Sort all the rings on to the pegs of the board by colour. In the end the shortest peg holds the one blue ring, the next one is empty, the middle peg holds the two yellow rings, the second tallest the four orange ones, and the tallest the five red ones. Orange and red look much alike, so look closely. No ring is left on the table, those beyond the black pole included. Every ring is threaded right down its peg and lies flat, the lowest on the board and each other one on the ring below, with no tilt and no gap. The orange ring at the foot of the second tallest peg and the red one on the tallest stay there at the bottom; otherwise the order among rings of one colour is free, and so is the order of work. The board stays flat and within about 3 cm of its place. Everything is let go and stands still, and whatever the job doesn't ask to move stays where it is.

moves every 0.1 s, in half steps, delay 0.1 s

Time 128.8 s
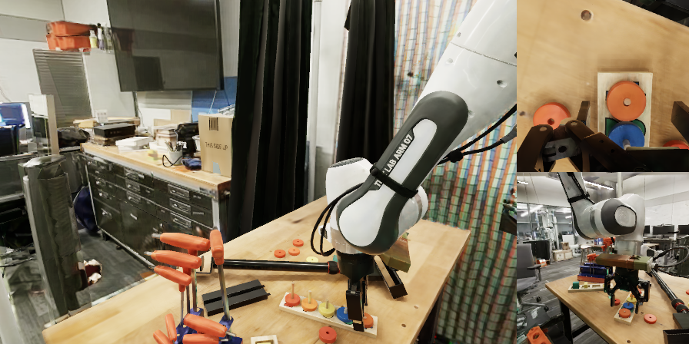C515 R554620379516598492459499409073e591470320

R510500499
R508500499
R508500499
R508498497
R506496496
R504494498
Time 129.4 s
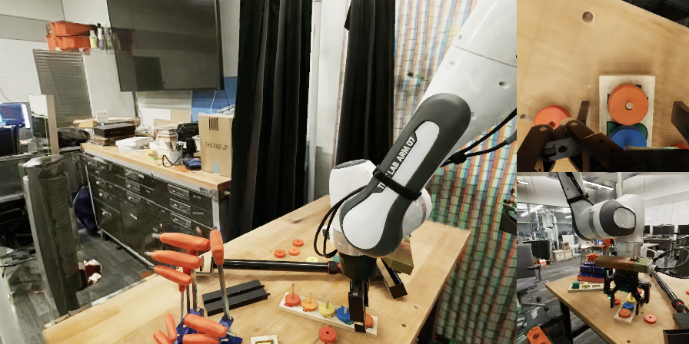C515 R555621379515599493460499409073e592470320

R500492498
R500494500
hold
hold
hold
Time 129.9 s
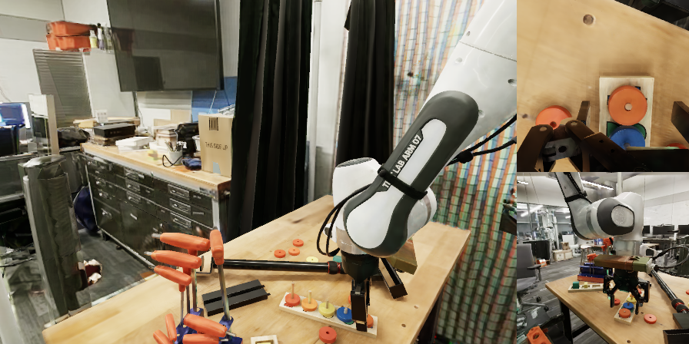C515 R555620379514599494460500408073e593469318

hold
hold
R500502502500500498460
R502502504498500498460
R502502504498502498460
R502502504498502500460
